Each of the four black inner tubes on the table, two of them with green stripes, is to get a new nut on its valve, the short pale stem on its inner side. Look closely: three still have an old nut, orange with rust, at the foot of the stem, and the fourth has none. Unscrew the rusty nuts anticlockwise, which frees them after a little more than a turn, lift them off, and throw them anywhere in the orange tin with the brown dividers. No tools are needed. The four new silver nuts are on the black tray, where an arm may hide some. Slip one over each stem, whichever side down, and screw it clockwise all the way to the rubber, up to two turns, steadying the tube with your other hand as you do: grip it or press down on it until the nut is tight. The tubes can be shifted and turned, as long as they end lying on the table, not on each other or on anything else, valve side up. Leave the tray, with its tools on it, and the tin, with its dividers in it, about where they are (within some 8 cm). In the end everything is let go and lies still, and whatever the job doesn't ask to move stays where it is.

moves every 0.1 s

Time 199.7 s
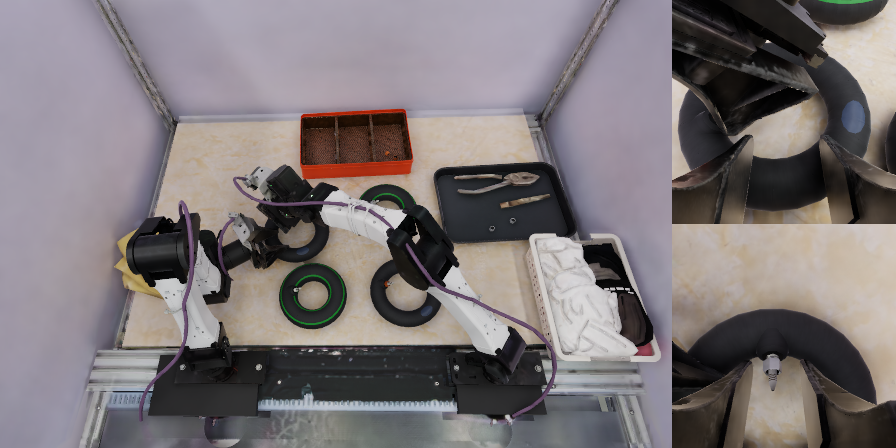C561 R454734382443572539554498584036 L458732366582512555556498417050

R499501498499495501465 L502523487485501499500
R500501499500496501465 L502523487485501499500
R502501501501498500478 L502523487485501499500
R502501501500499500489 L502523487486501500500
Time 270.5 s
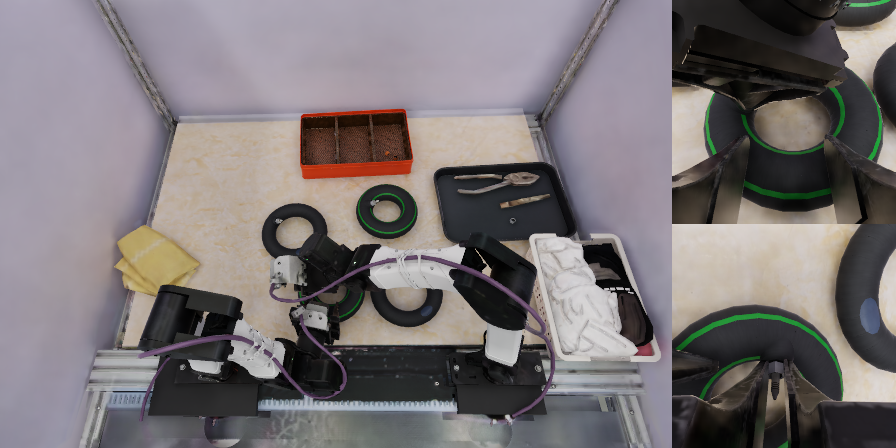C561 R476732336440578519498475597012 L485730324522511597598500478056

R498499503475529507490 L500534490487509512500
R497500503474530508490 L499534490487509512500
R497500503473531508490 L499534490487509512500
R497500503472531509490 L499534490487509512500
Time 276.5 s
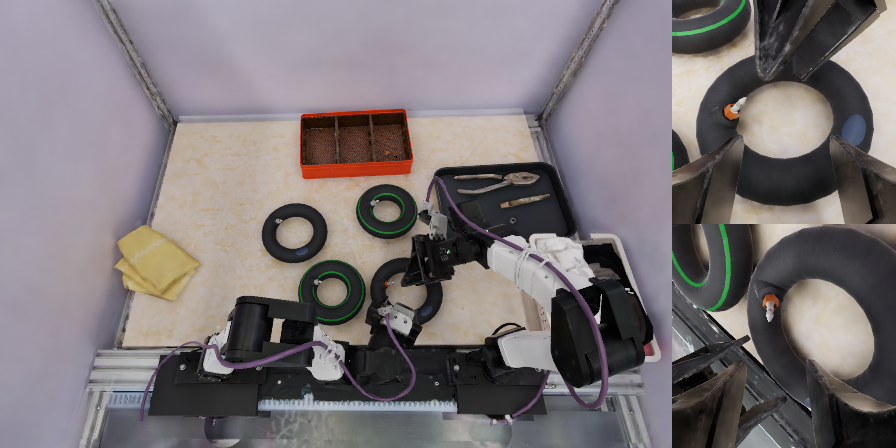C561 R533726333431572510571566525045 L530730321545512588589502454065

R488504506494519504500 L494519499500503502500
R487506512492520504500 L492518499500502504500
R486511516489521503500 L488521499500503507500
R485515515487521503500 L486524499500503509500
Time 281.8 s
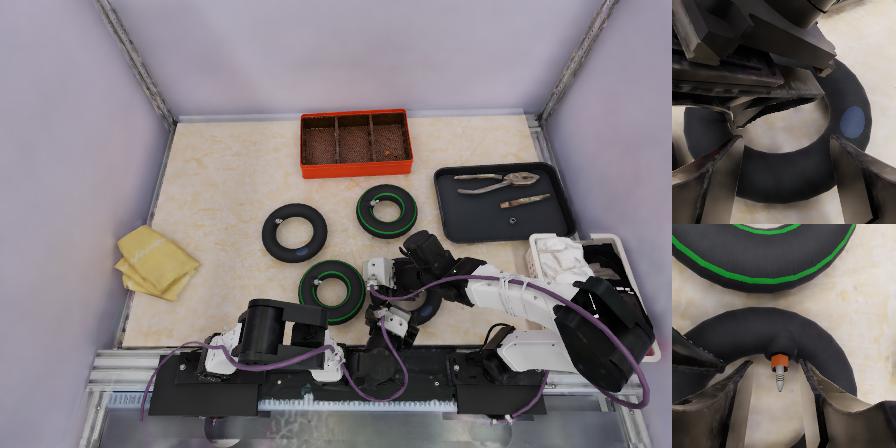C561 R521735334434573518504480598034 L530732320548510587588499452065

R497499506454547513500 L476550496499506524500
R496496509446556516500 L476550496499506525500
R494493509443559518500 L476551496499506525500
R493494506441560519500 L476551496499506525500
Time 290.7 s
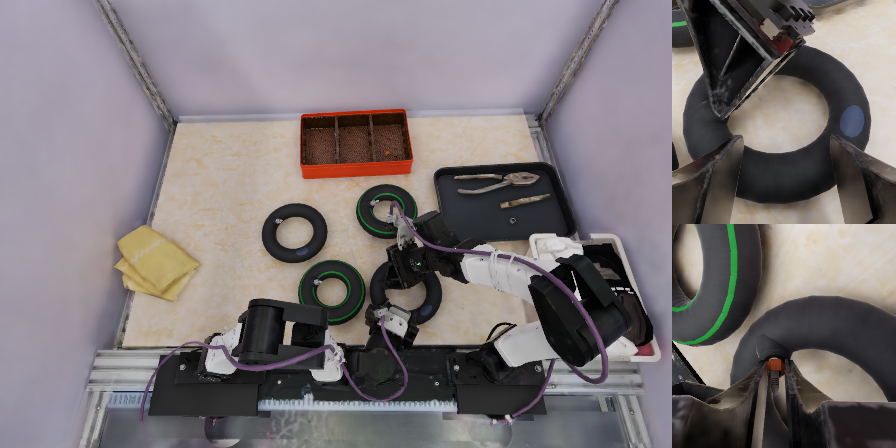C561 R521735336432572516562545564013 L530732320548510587588499452065

R500497497560440485490 L476551496499506525500
R501498496559440486490 L476551496499506525500
R501498496553447488490 L476551495499506525500
R501499497546453490490 L476550495499506525500
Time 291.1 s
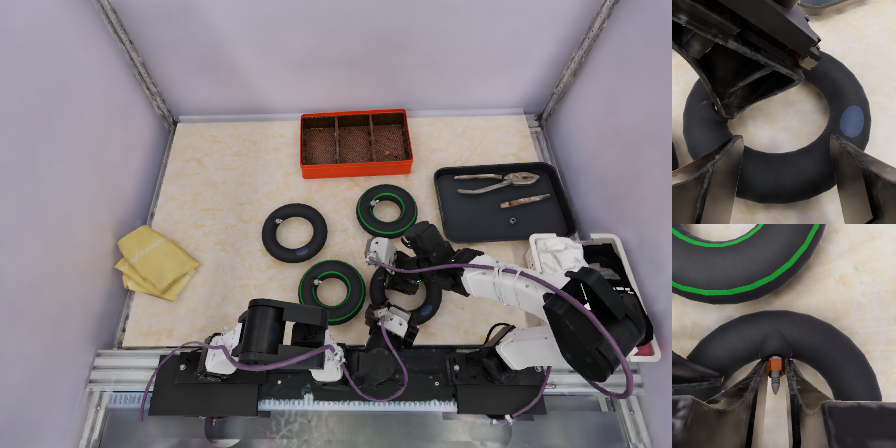C561 R520735335433572516517494598013 L530732320548510587588499452065

R501499498531468493490 L476551496499506525500
R501499499519481496490 L476550496499506525500
R501499499510491498522 L476550495499506525500
R502499499506496499522 L476551495499506525500
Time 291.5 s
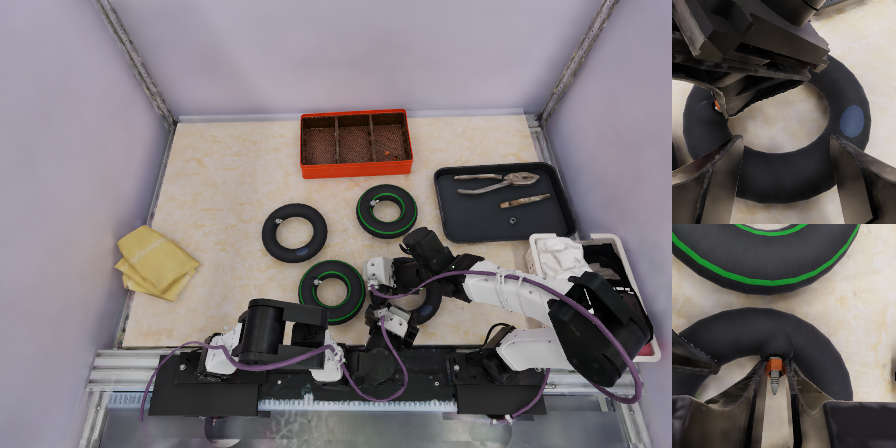C561 R520735335433573515495476597023 L530732320548510587588499452065

R502499499504498499520 L476550496499506525500
R501497499 L476550496499506525500
R500497499 L476551495499506525500
R499497499 L476551495499506525500
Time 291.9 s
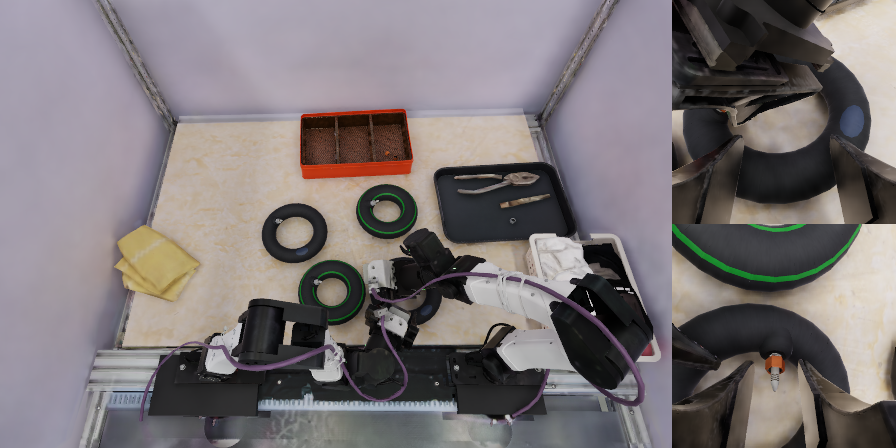C561 R521735335433573516493473596033 L530732320548510587588499452065

L476550495499506525500
R498499500490510503500 L476551496499506525500
R497498501480520505500 L476550495499506525500
R497498503465536509500 L476551496499506525500
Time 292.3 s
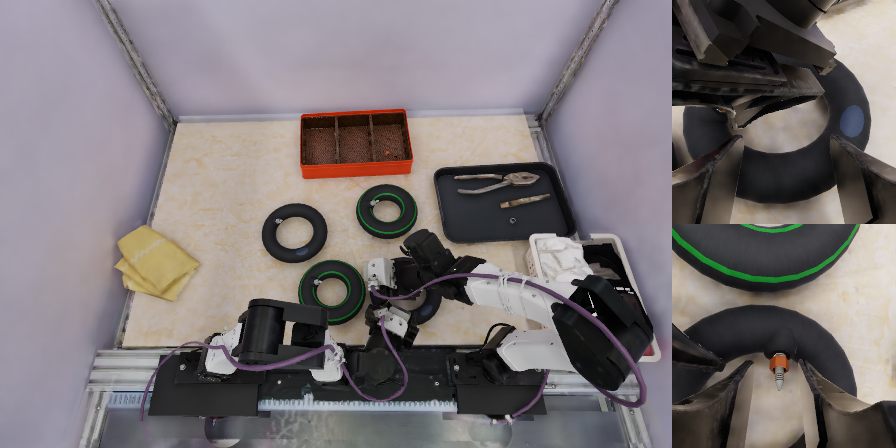C561 R521735334433573516501480598033 L530732320548510587588499452065

R497497506454547512500 L476551496499506525500
R496495509446556514500 L476550495499506525500
R494493508443559516500 L476551495499506525500
R493494505441559518500 L476551496499506525500
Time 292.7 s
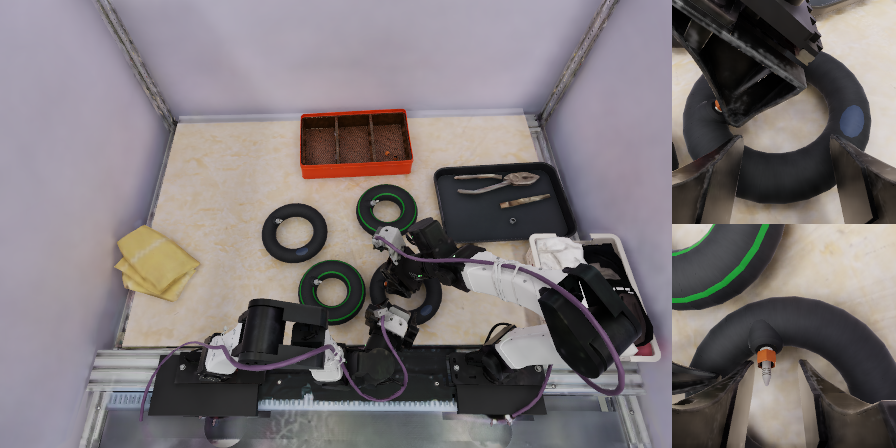C561 R523736336435574518550524583033 L530732320548510587588499452065

R493494503440560518500 L476550496499506525500
R493494503440560519500 L476551495499506525500
R492493504441561519500 L476551495499506525500
R492493505447555517500 L476550495499506525500
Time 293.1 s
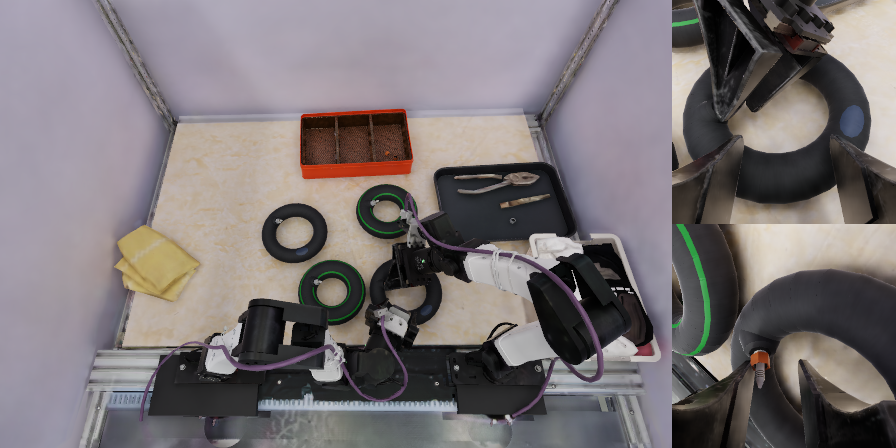C561 R524737336435574517576562520033 L530732320548510587588499452065

R493496504453548515500 L476550496499506525500
R494498501467532512500 L476550496499506525500
R494498501479520509500 L476551495499506525500
R495497503489510506500 L476551495499506525500
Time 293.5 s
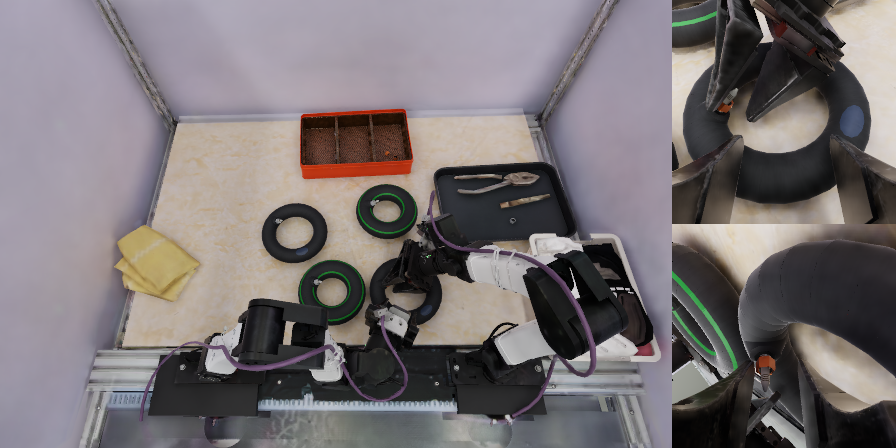C561 R523737335435574516570567477033 L530732320548510587588499452065

R495496504494506505500 L476551495499506525500
R496497504496503504500 L476550496499506525500
R497498504497502504500 L476551496499506525500
R498499503498501503500 L476551495499506525500
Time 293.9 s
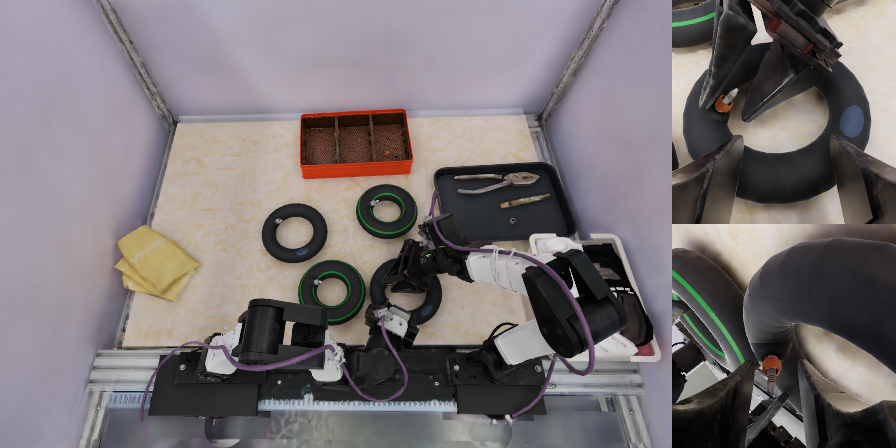C561 R522736336433573515568568472033 L530732320548510587588499452065

R498499503 L476551495499506525500
R498498502 L476550496499506525500
R499498501 L476550496499506525500
L476551495499506525500
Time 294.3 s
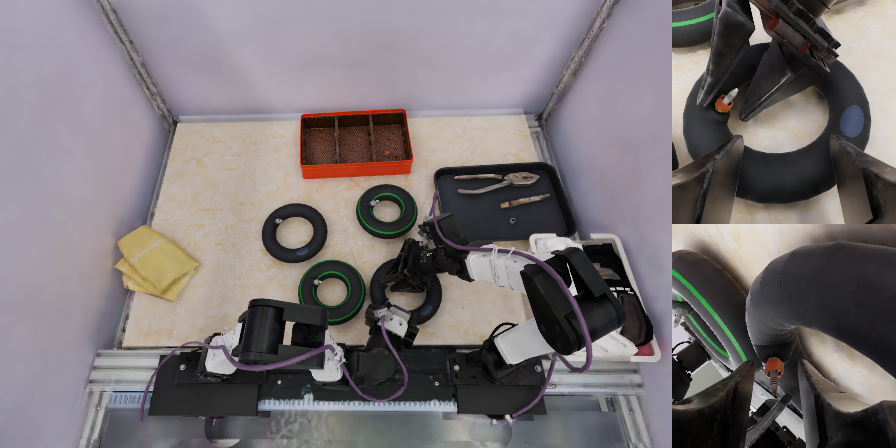C561 R522736336432572515566569471033 L530732320548510587588499452065

L476551496499506525500
L476551496499506525500
R500500501500500499467 L476551496499506525500
R500500501500500499467 L476550496499506525500
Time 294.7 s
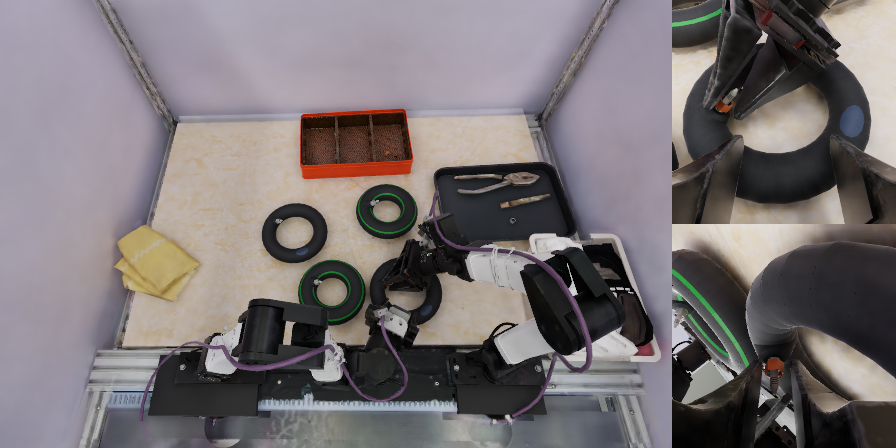C561 R522736336432572515566569471017 L530732320548510587588499452065

R500500501500500499478 L476551495499506525500
R500500501500500499489 L476551495499506525500
R500500501500500499489 L476551496499506525500
R500500501500500499489 L476550496499506525500
R500499501510490497490 L476550496499506525500
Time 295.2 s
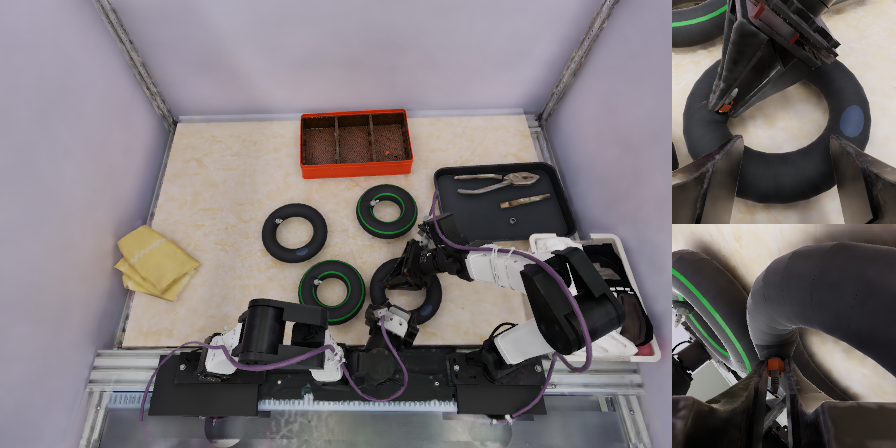C561 R522736336432572515566569471013 L530732320548510587588499452065

R499499501520480495490 L476551495499506525500
R499498501535465492490 L476551495499506525500
R499497501547454490490 L476551496499506525500
R499496501555446488490 L476551496499506525500
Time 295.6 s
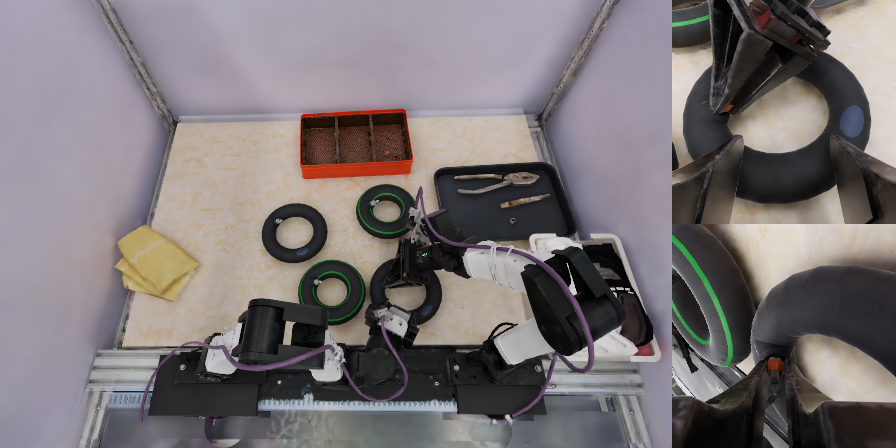C561 R521736336432572514573567511013 L530732320548510587588499452065

R499496500559442487490 L476551495499506525500
R499496499561440487490 L476551495499506525500
R500497498561439487490 L476550495499506525500
R500497497561439487490 L476550496499506525500
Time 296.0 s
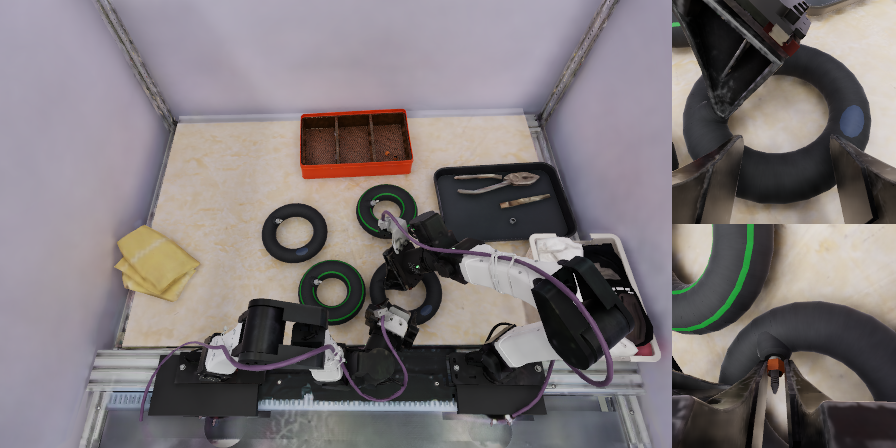C561 R521735336433573515553534578013 L530732320548510587588499452065

R501498496561439487490 L476551496499506525500
R501499496554446489490 L476551496499506525500
R502499497548452491490 L476550495499506525500
R501500498533467494490 L476550495499506525500
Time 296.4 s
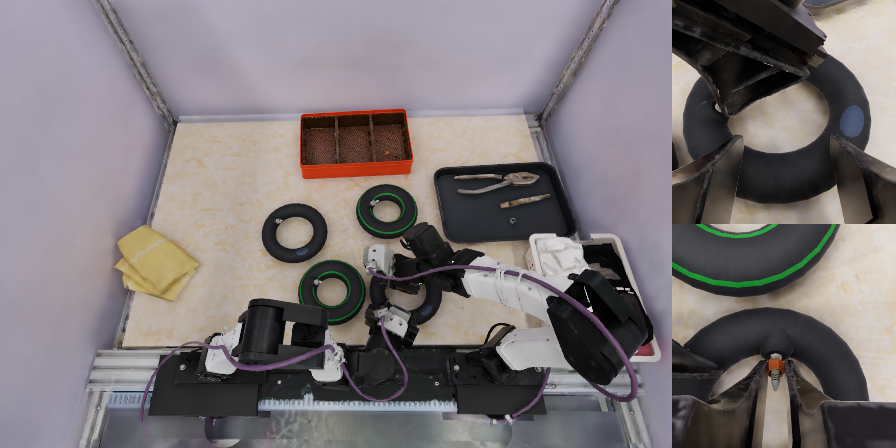C561 R521734335433573515507487599013 L530732320548510587588499452065

R501501499521480497490 L476551496499506525500
R501501500512490499490 L476551496499506525500
R501500500507495500490 L476551495499506525500
R501499499505497501490 L476551495499506525500
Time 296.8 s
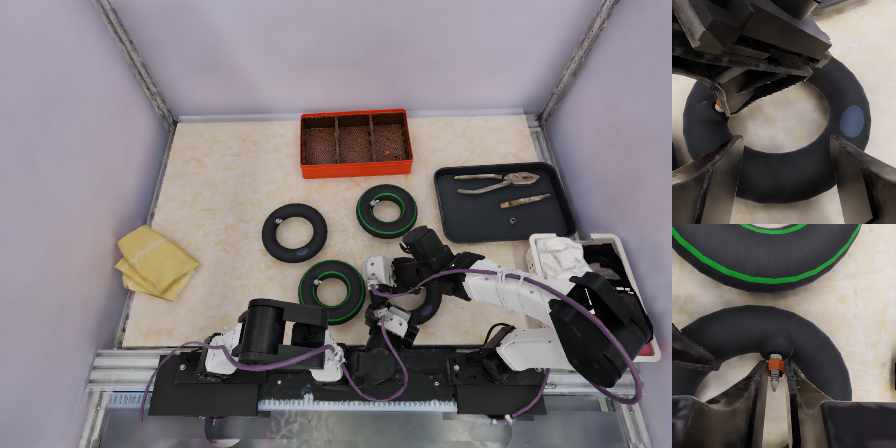C561 R521734335433573514494477597013 L530732320548510587588499452065

R501499499504498501490 L476551496499506525500
R502498499504499501490 L476550496499506525500
R503497499 L476551496499506525500
R504496498 L476551495499506525500
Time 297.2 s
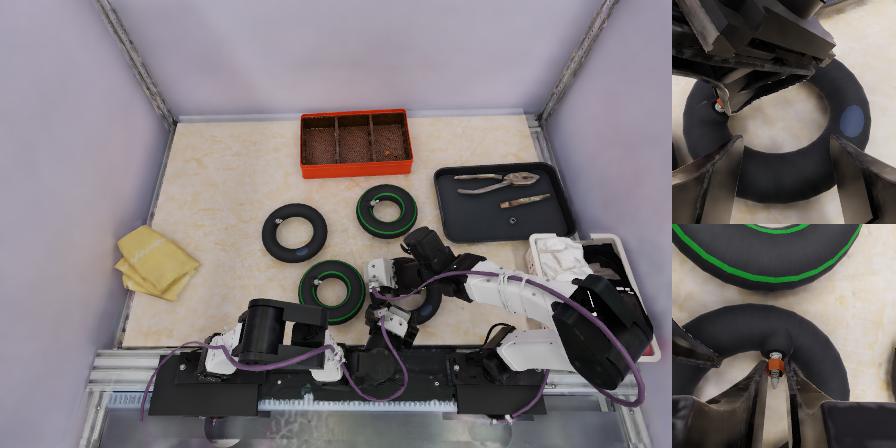C561 R521734334433573514493475597013 L530732320548510587588499452065

R505496498 L476551495499506525500
R504497499 L476551496499506525500
R502498499 L476551496499506525500
R501499498 L476551496499506525500
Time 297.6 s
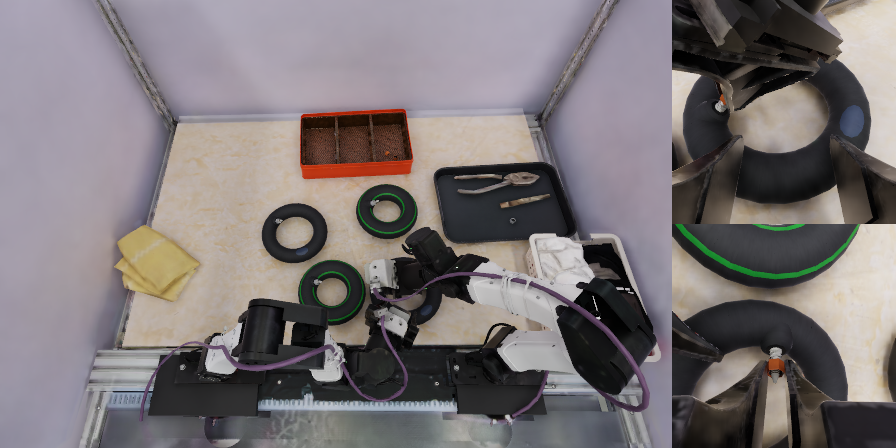C561 R522733334433573515493473596013 L530732320548510587588499452065

R501499498 L476550495499506525500
R501499498 L476550495499506525500
L476551496499506525500
L476551496499506525500
L476550495499506525500
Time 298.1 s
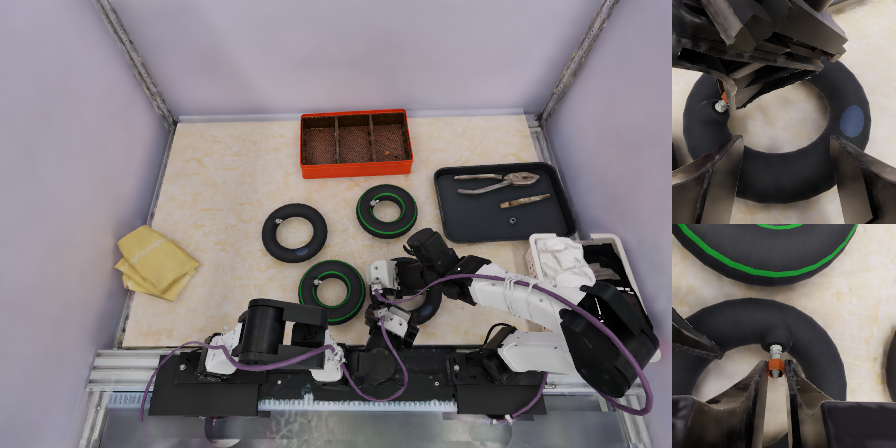C561 R522733334433572516493472596013 L530732320548510587588499452065

L476550495499506525500
L476551496499506525500
R502498499 L476550496499506525500
R505496498 L476551495499506525500
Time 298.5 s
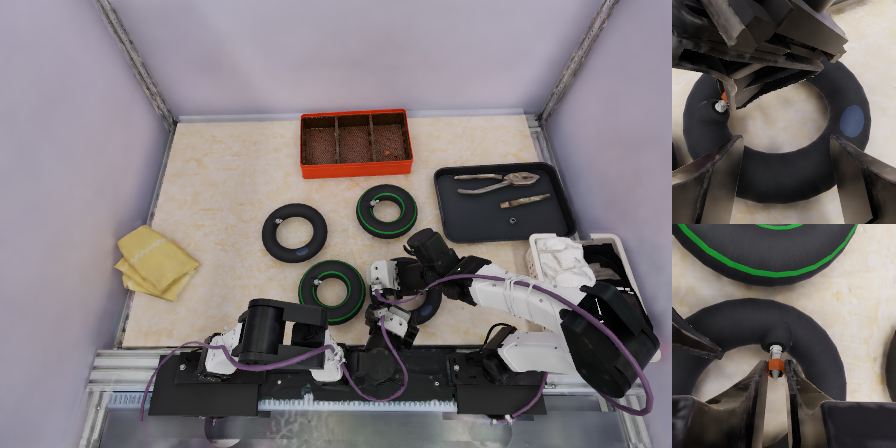C561 R522733334433572516493472596013 L530732320548510587588499452065

R510492498 L476550495499506525500
R514488497 L476550496499506525500
R522482502498502500490 L476551495499506525500
R527478506497504500490 L476551495499506525500
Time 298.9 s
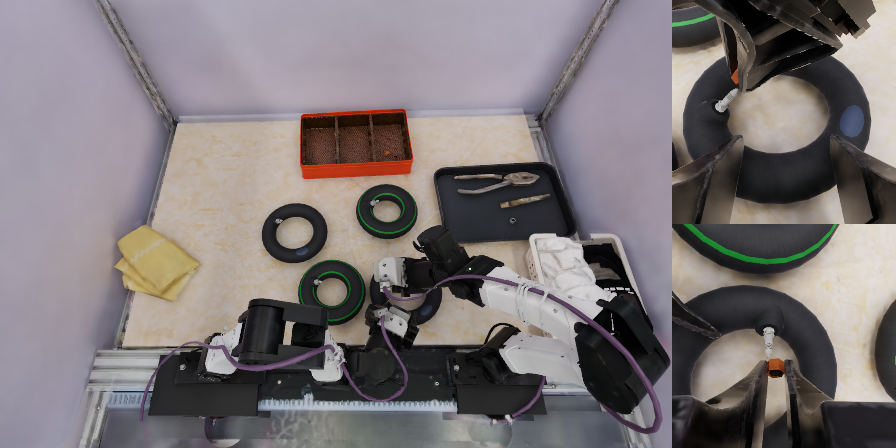C561 R525729335431571518495470595013 L530732320548510587588499452065

R528472526496508501490 L476551495499506525500
R523464546496510503490 L476551496499506525500
R512466564496511504490 L476551496499506525500
R502475570495511505490 L476550496499506525500
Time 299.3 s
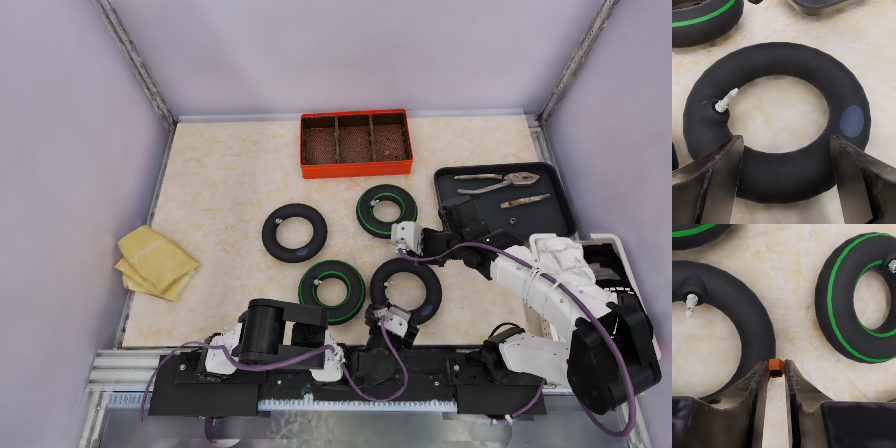C561 R534719351433568529512471595013 L530732320548510587588499452065

R495487571494510505490 L476551496499506525500
R492491574495512506490 L476551495499506525500
R492490582497514507490 L476551495499506525500
R491489586498516508490 L476550496499506525500
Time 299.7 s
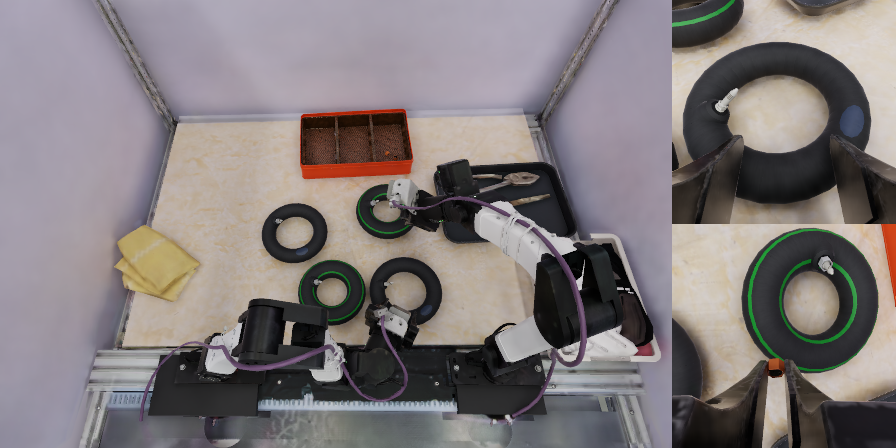C561 R533718373434568533523477594013 L530732320548510587588499452065

R492491588499517508490 L476551496499506525500
R492493588499518508490 L476550496499506525500
R494496589498518508490 L476551495499506525500
R496498590498519507490 L476551495499506525500
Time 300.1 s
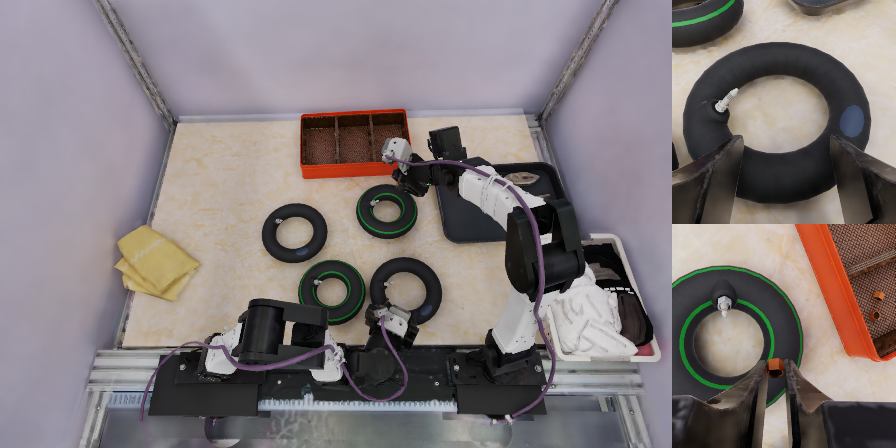C561 R530718399435563541538480590013 L530732320548510587588499452065

R498500591498520506490 L476550495499506525500
R500502589497521506490 L476550496499506525500
R500503580497520505490 L476551496499506525500
R502506570496518504490 L476551496499506525500
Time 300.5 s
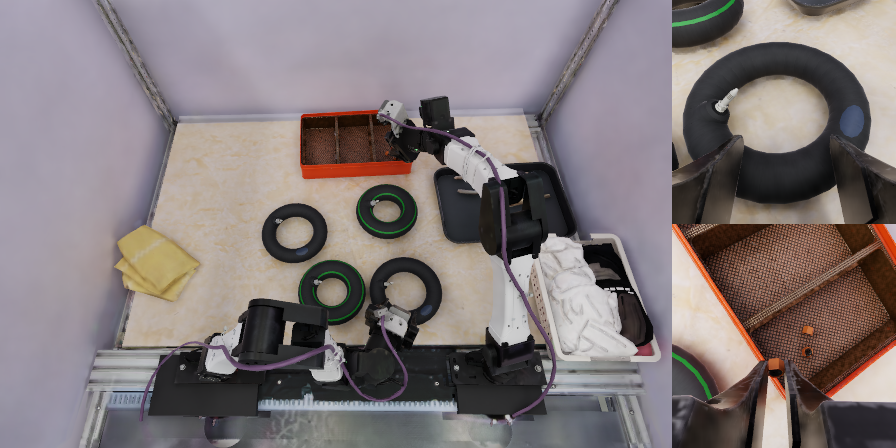C561 R528717426438558552553481583013 L530732320548510587588499452065

R505509553494516503490 L476550496499506525500
R506510542494514502490 L476550495499506525500
R508511529493512501490 L476551496499506525500
R508510522494510500490 L476551495499506525500
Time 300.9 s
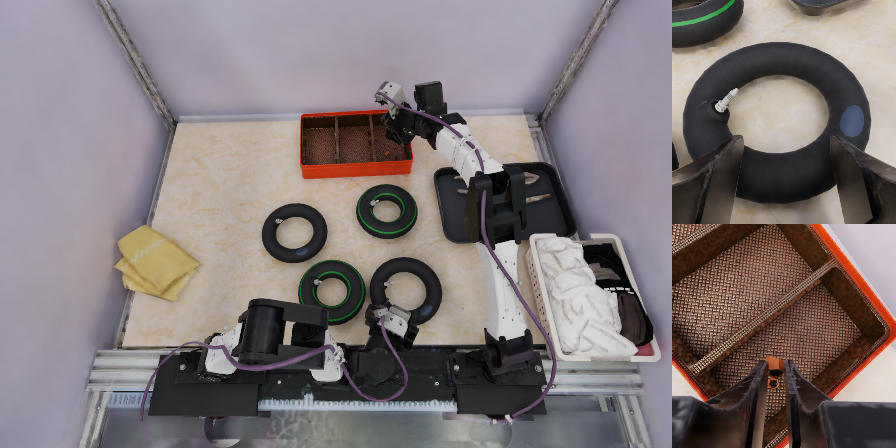C561 R527718440441557558561484578013 L530732320548510587588499452065

R508510514494508500490 L476551495499506525500
R508510509495507500490 L476551495499506525500
R508509505496506499490 L476551496499506525500
R508508505496505499490 L476550495499506525500
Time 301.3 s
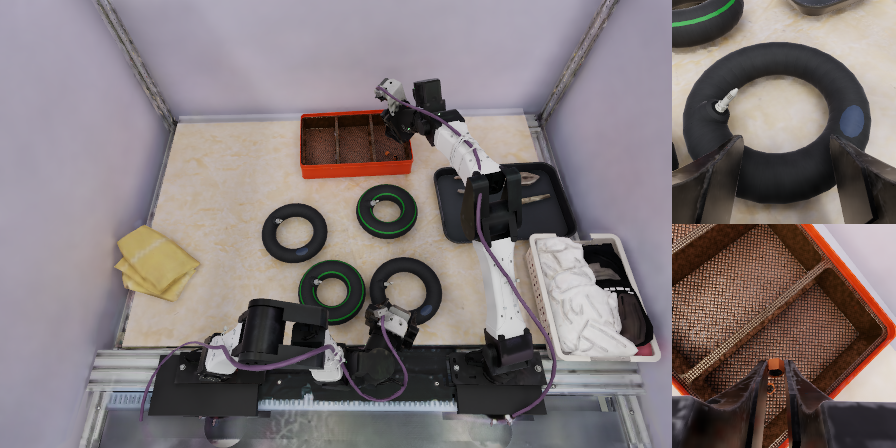C561 R527718442443558558563486576013 L530732320548510587588499452065

R508507505497504499514 L476551495499506525500
R507507505497504499514 L476551495499506525500
R507508504497504499512 L476550495499506525500
R507508504497504499500 L476550495499506525500
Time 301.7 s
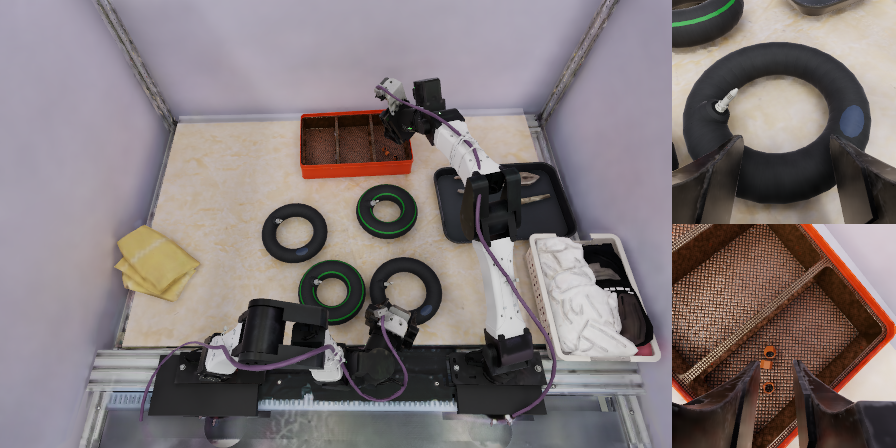C561 R527719442443558558564486576025 L530732320548510587588499452065

R507507504498504499500 L476551495499506525500
R505506502498503499500 L476551496499506525500
R503502501 L476550496499506525500
L476550496499506525500
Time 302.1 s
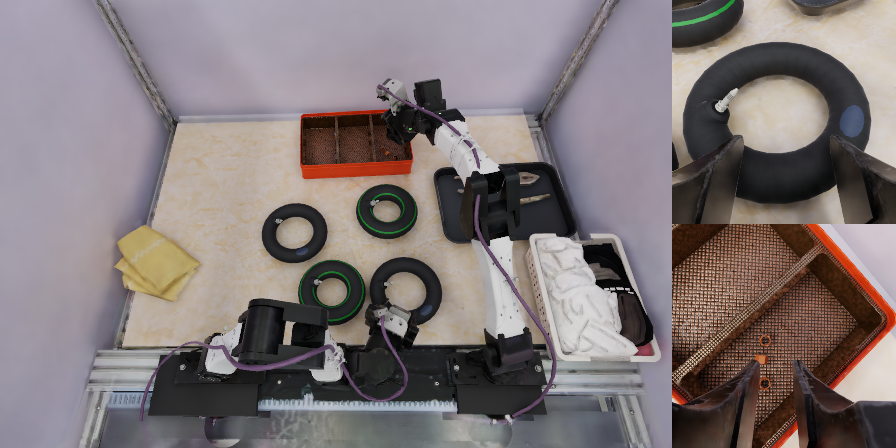C561 R529721443446561558566487574025 L530732320548510587588499452065

R499498501 L476551496499506525500
R498498500 L476551495499506525500
L476551495499506525500
L476551495499506525500
L476551496499506525500
L476550496499506525500
L476550495499506525500
R505496496499501500500 L476551496499506525500
R511493492497502499500 L476551495499506525500
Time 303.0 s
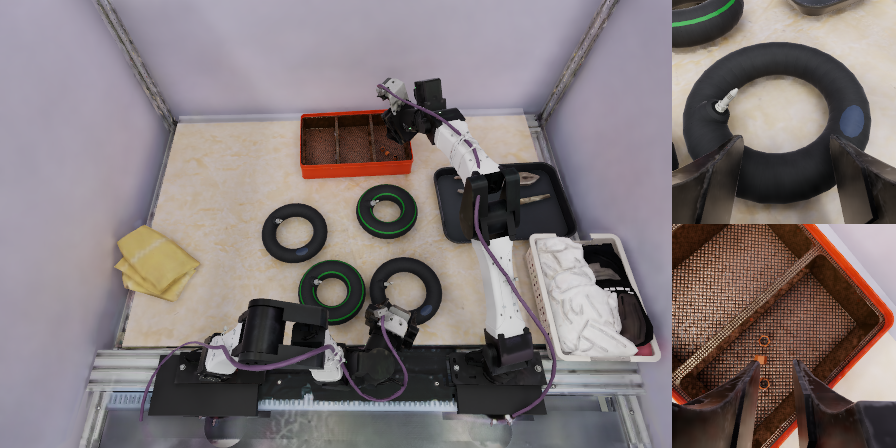C561 R529721443446561559566487574025 L530732320548510587588499452065

R524488482493504497500 L476551495499506525500
R538483472489507495500 L476550496499506525500
R555477460485510492500 L476551496499506525500
R567469451484513491500 L476551496499506525500
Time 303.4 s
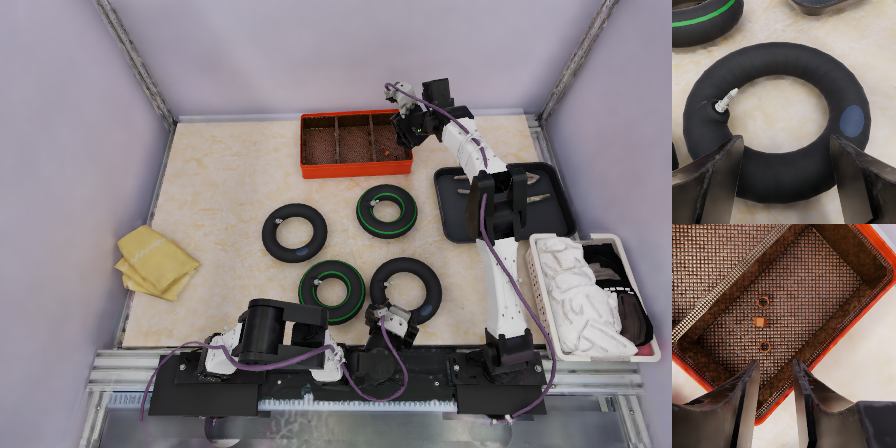C561 R539722437453570554570493571025 L530732320548510587588499452065

R573468445483513490500 L476550495499506525500
R574475440481513490500 L476550495499506525500
R572486438479513489500 L476551495499506525500
R571497435476512489500 L476551496499506525500
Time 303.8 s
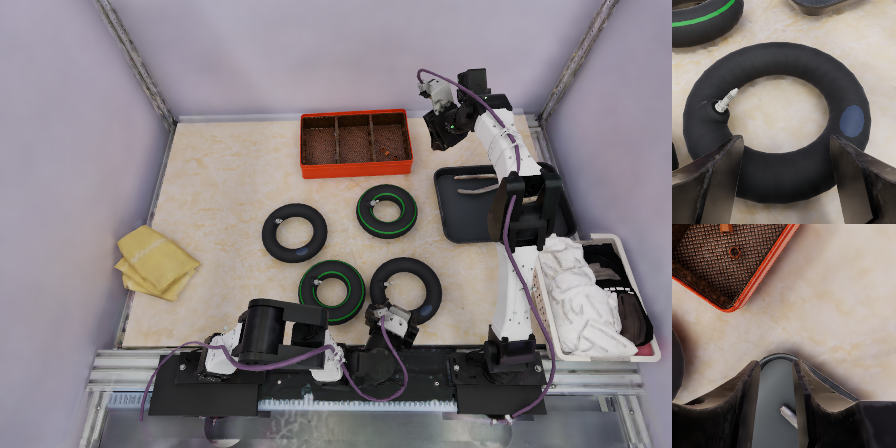C561 R560714424466581548580498560025 L530732320548510587588499452065

R570503433475512488500 L476551496499506525500
R570503431475511488500 L476551496499506525500
R570503430476511488500 L476550496499506525500
R570502431477510488500 L476550495499506525500
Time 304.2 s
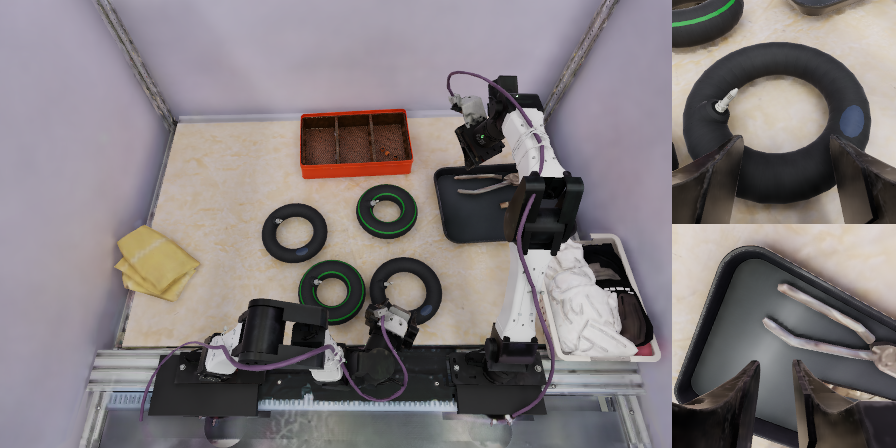C561 R579717410479592533587502549025 L530732320548510587588499452065

R568506432478510489500 L476550495499506525500
R566511433477509489500 L476551495499506525500
R556519440479508490500 L476551496499506525500
R546522448481506490500 L476550496499506525500
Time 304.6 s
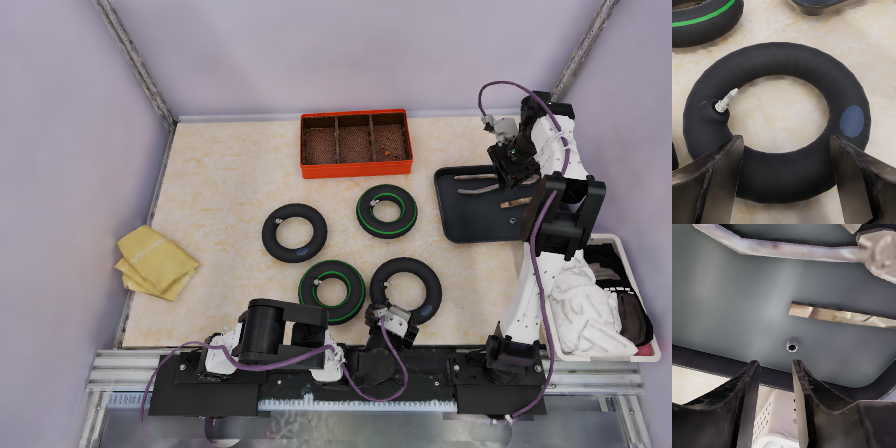C561 R602723393492599514594503535025 L530732320548510587588499452065

R530525459484504492500 L476550495499506525500
R520526469486503493500 L476551496499506525500
R511522478489502495500 L476551496499506525500
R507522483490501497500 L476551496499506525500
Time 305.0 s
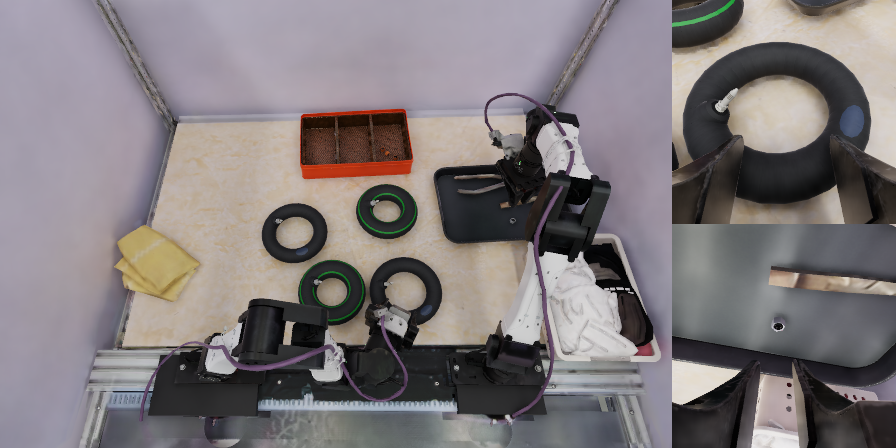C561 R607728387498600505595500532025 L530732320548510587588499452065

R505521486491501498500 L476550496499506525500
R503518486492501499500 L476550495499506525500
R502513487494501499500 L476551495499506525500
R501509487495501499500 L476551496499506525500
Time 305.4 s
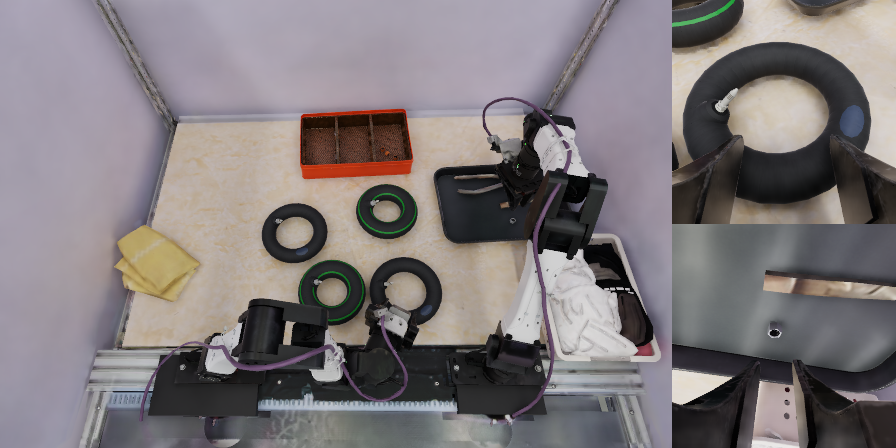C561 R608731386500600502595500531025 L530732320548510587588499452065

R501507487495501500500 L476551496499506525500
R500506487495501500500 L476551495499506525500
R500506488495501500500 L476550495499506525500
R500505488495501500500 L476551495499506525500
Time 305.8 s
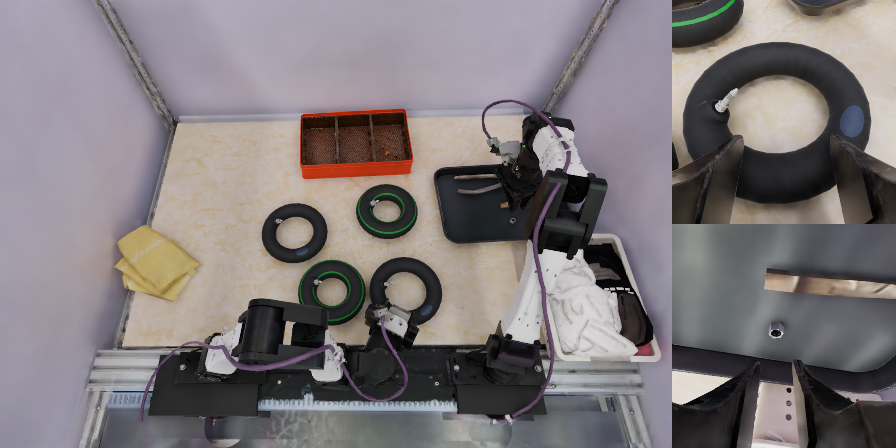C561 R608733385500600500595500531025 L530732320548510587588499452065

R501503491497500500500 L476551496499506525500
R501501495 L476550496499506525500
R501500497 L476550496499506525500
R501498501 L476550495499506525500
